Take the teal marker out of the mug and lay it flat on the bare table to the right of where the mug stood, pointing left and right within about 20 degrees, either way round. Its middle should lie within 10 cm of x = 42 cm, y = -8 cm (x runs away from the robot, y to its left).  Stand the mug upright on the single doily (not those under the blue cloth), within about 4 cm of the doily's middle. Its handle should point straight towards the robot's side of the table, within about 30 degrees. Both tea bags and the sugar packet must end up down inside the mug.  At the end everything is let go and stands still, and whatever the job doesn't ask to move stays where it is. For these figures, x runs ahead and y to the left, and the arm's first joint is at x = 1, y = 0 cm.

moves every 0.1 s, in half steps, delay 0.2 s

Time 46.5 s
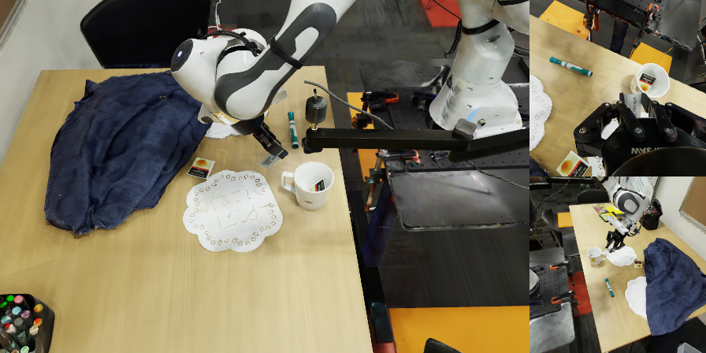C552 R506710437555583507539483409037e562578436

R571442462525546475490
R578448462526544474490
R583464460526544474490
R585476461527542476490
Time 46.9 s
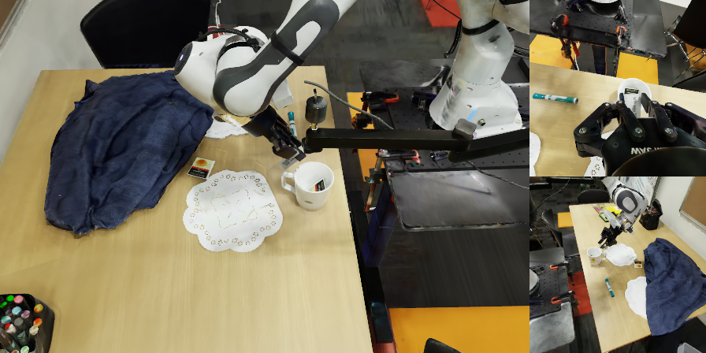C552 R519704429568573499513487402037e564576436

R563482471522532483490
R534510485517520490490
R509534495513512494490
R492534499512508498490
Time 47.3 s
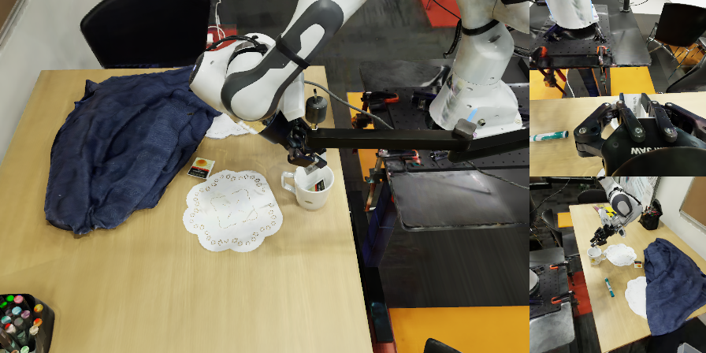C552 R530703424575566492496493400037e565575435

R480550501513506501490
R473554502513504501490
R470546501510502502490
R466542499510502502490
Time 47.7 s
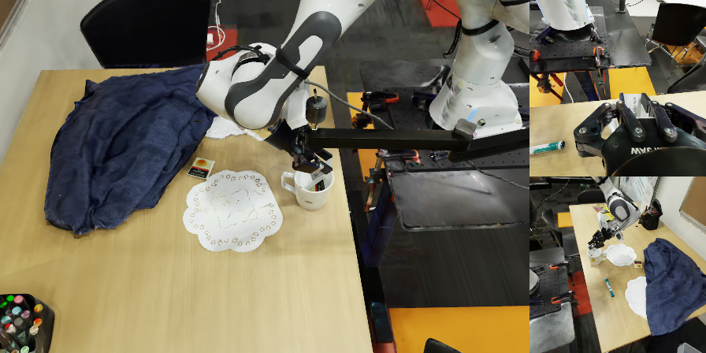C552 R534708424577564490492495400037e564578433

R464536499508502501490
R462532498507500503490
R464528499507500503490
R468524500507500503490
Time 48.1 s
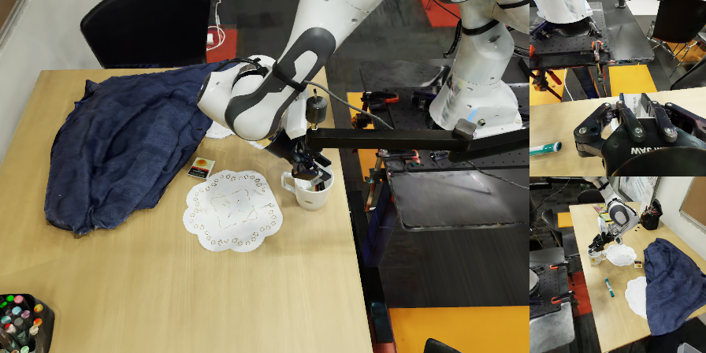C552 R534714424577563491491496401037e562582432

R470522499506500502490
R475522499506500502490
R475522499506500502490
R475520499506500502490
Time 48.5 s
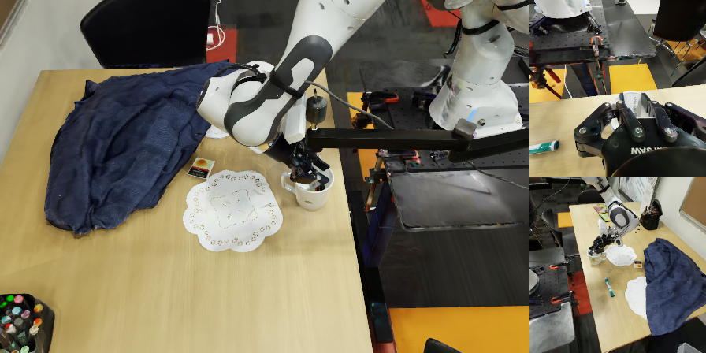C552 R533718424577563491491497400037e560584431

R475516499506500502490
R473510498506500502490
R471506497507500503490
R470504499507500503490
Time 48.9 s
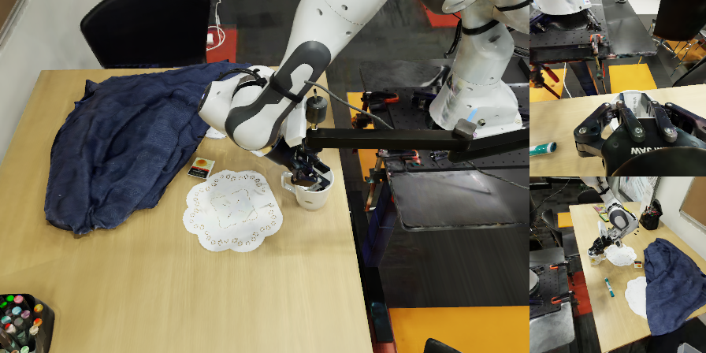C552 R534720424577563491491497401037e559586431

R472504500507500503490
R472504500507500503490
R476504501507500503490
R484504502506500500490
R491502505
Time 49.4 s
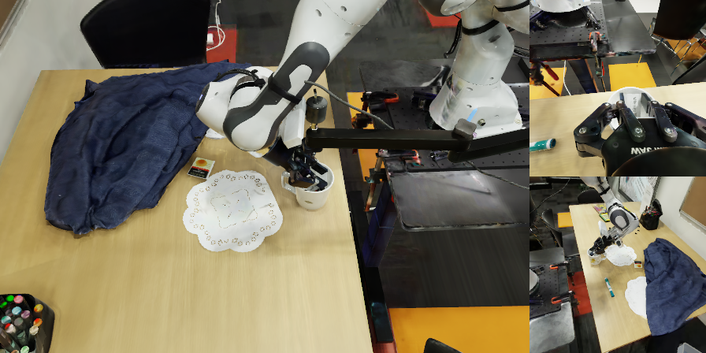C552 R532720423576564491491497400037e559587431

R497498507
R501496507
R504492506
R505492504
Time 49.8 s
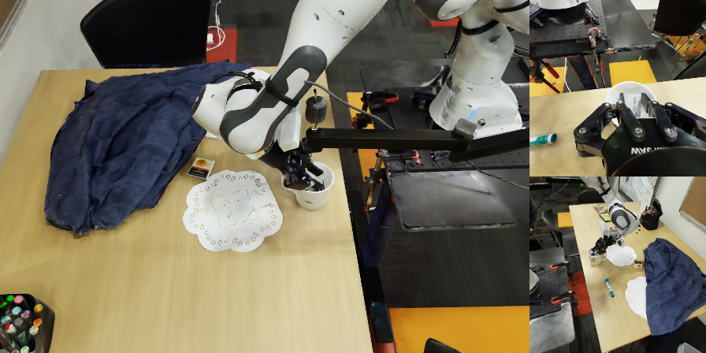C552 R530722423576565492490499400037e558588430

R506492502
R506492502
R504494501
R503494499
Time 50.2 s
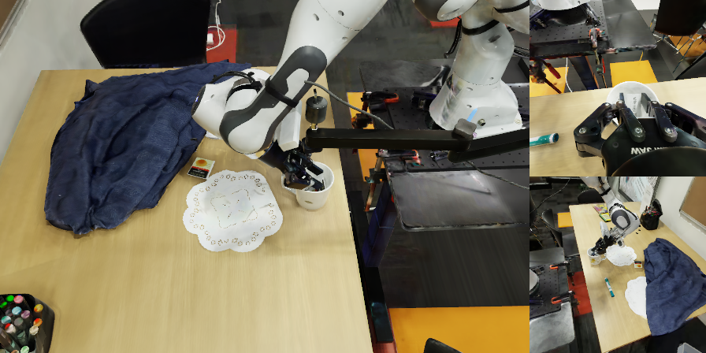C552 R530721424576565492491499400037e558588430

R503496499
R501496498
hold
hold
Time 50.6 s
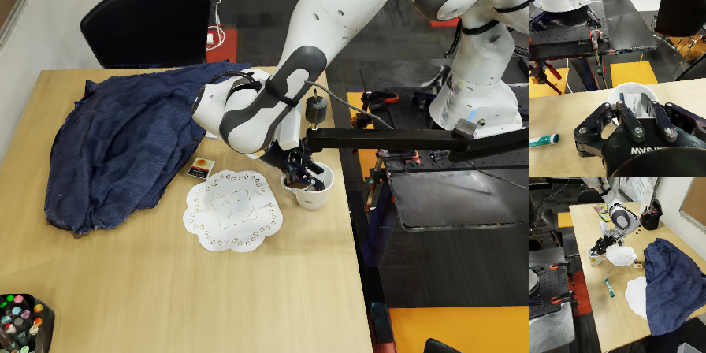C552 R530721424576564493491500400037e558588430

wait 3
R502496501500500500514
R502496501500500500506
R485470505494488509506
R468442509490476515500
R449438514485466522500
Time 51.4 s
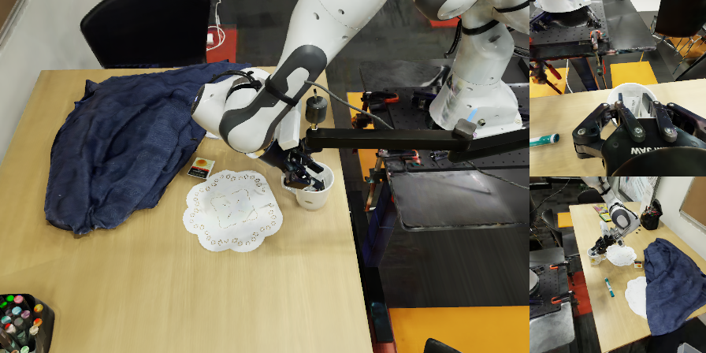C552 R530720424576564493491499400043e559587430

R435446517481460527500
R426470524480458529500
R417496529480456529500
R411518533480456529500
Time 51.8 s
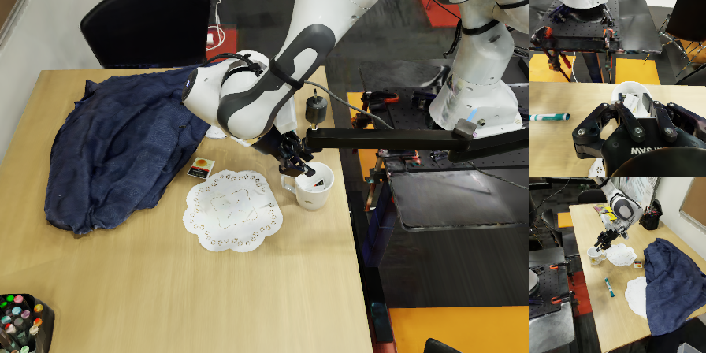C552 R523711426571570500507493400043e561582432

R407530534480456529500
R402534534480454529500
R398534535481454527500
R395536536481454527500
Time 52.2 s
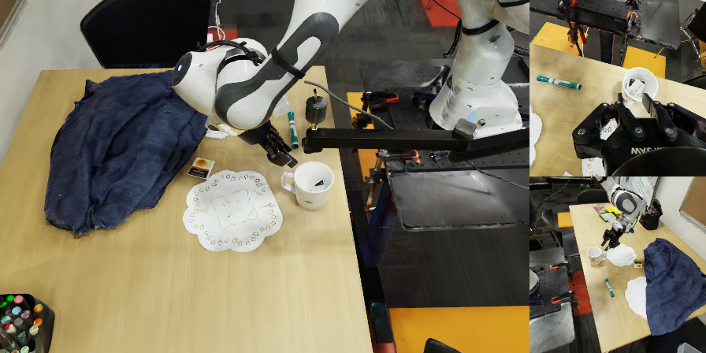C552 R512710431562579506526488404043e563579433

R393538535481454527500
R393540537481454527500
R393542535481454527500
R394542533481454527500
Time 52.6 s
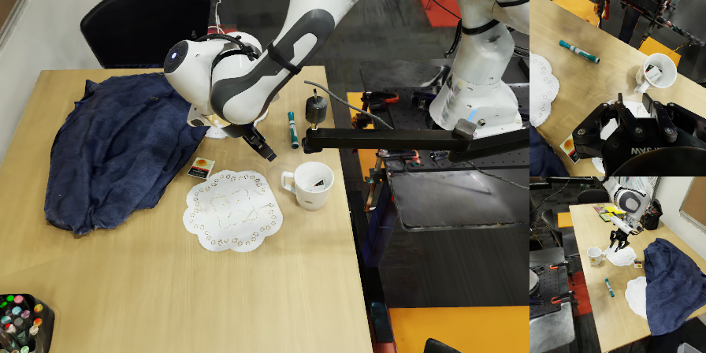C552 R499711436549587511547484413043e561580435

R395542531481452527500
R395540531481452527500
R396540529481452527500
R396542529481452527500
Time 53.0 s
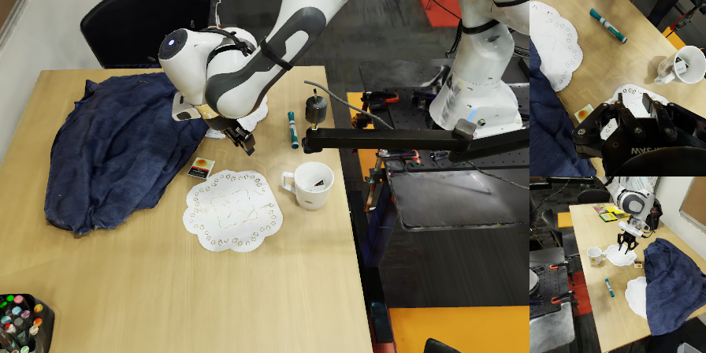C552 R484714442534593512566485427043e559581437

R396544529481452527500
R403550528481454525500
R411554523484458524500
R428552514486466520500
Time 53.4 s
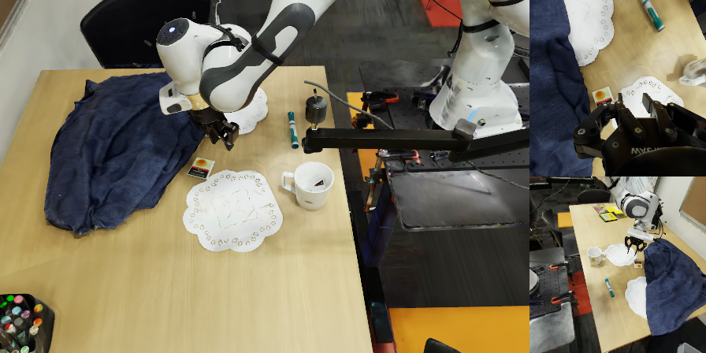C552 R469717448518598509584489447043e555583442

R444556506487472516500
R458556498488478514500
R465556495488482513500
R471552493491484512500
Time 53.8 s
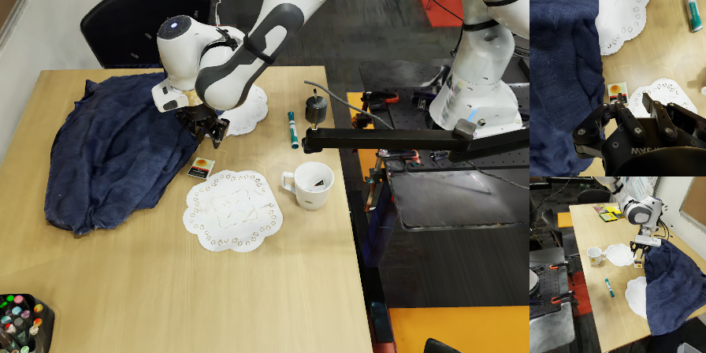C552 R460721452509599506592494461043e552586446

R473548493492486510500
R474544494492488510500
R474542494490490509500
R476542495490490509500
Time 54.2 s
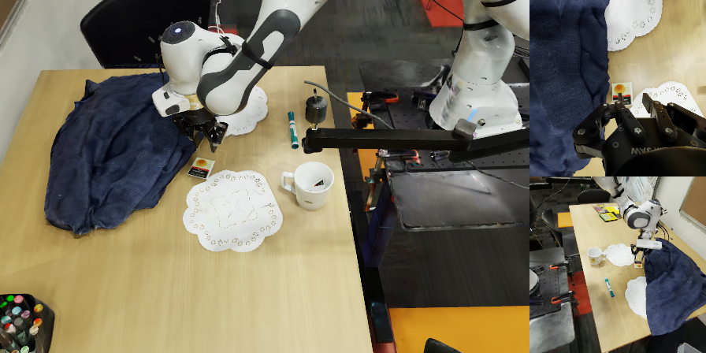C552 R458725452505600504595496468043e550588447

R476540495490492509500
R479536494493494508500
R481532493493496506500
R483528493493496506500
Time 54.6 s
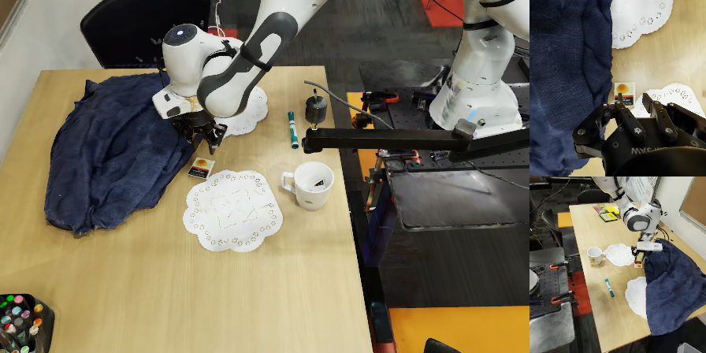C552 R457728452503600502596498471043e549590448

R484526491493496506500
R485524494493496506500
R485524494493498506500
R489522496496498505500
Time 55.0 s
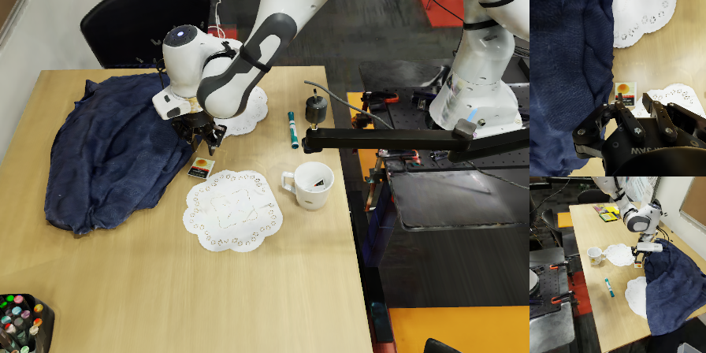C552 R456728452503600502596498472043e549590448

R492516499
R494508498
R497500497
R499496497
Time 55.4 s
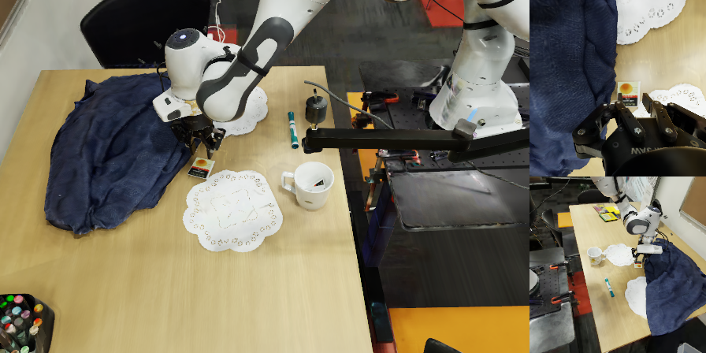C552 R455731452501600500596499473043e548592449

R500496500
R502496501
R504498501
R504498501
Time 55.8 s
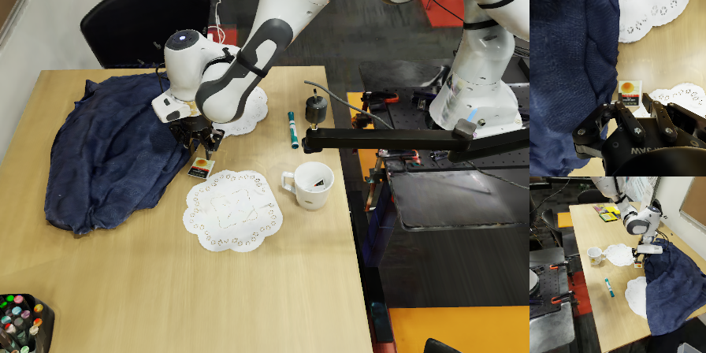C552 R454732451500600500596500474043e547593449

R504498501
R504498501
R504498501
R504498501
R509498495501506498500
R513498490501510498500
R516498487501516498500
R520498482501518498500
R525498480501520498500
R525496482503518499500
R522496489503546499500
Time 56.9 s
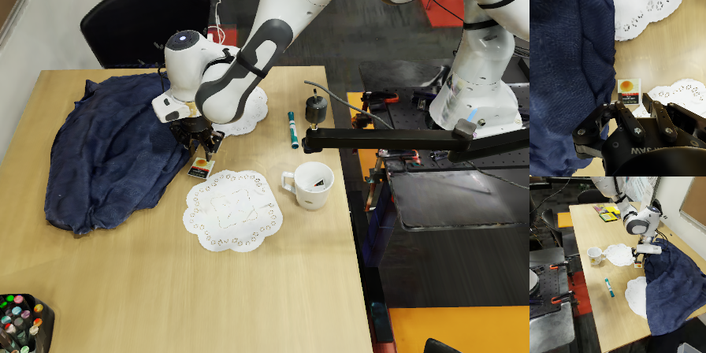C552 R455732450500600499595499468043e548593448

R517492496503574499500
R514492501504596500500
R514492501505606498500
R514496501505610498500
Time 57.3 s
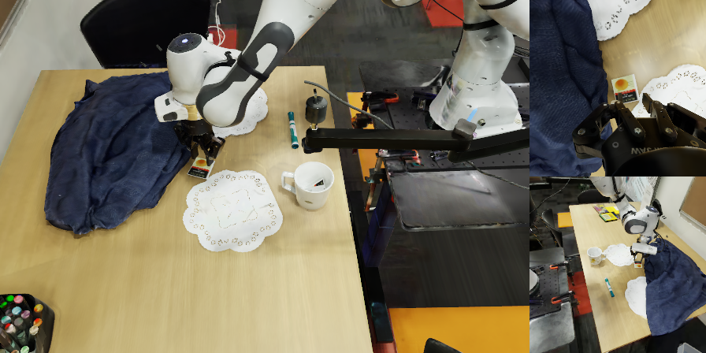C552 R456732448500600497584499446043e548593446

R515500500504612495500
R514502501504612495500
R514504503502612494500
R512504503502612494500
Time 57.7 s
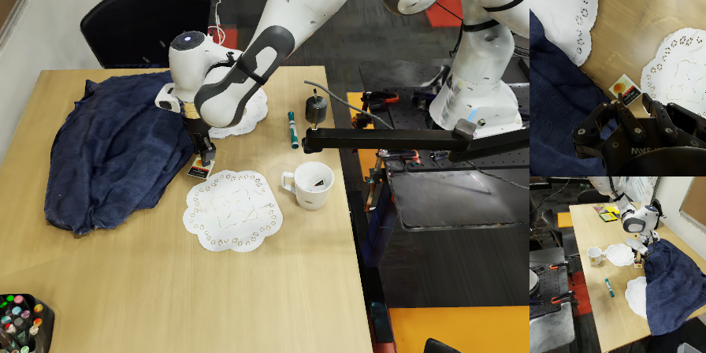C552 R456731448498600498543499410043e550593441

R512502503502612494500
R511502500504580495500
R511502500504546495500e508514469
R512502498504522495500
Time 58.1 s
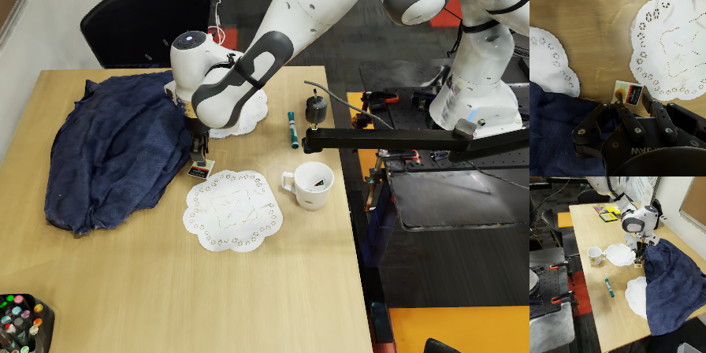C552 R456731448498600498489497401043e551594437

R511502500504512495500
R510502502504508495500
R509502499502506494500
R507502499502504494500
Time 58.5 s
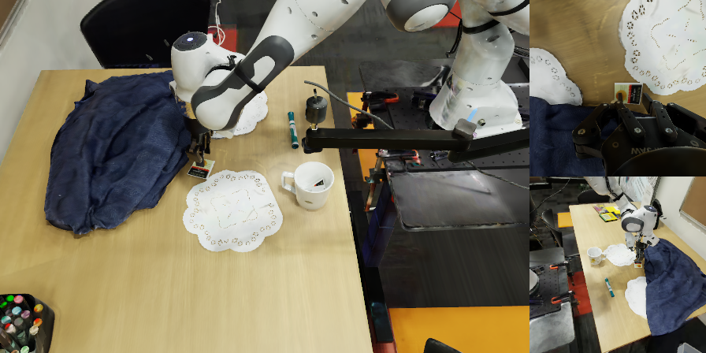C552 R456731448497600499476498403043e552595435

hold
hold
R496500499
R496500500
